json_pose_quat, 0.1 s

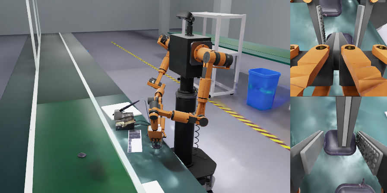R 351 278 16, 33 64 -70, 89 -45 1, 49. L 356 277 32, -26 -48 -84, -88 47 0, 0. Camera 938 1681 912, -32 -88 -34, -94 34 0
{"right": {"position": [0.351, 0.278, 0.016], "rotation": [0.199, -0.784, -0.484, -0.334], "gripper": 0.049}, "left": {"position": [0.356, 0.277, 0.032], "rotation": [0.245, 0.494, -0.821, 0.147], "gripper": 0.000}}

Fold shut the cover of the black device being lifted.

{"right": {"position": [0.349, 0.275, 0.022], "rotation": [0.199, -0.787, -0.481, -0.330], "gripper": 0.040}, "left": {"position": [0.362, 0.290, 0.058], "rotation": [0.247, 0.496, -0.820, 0.145]}}
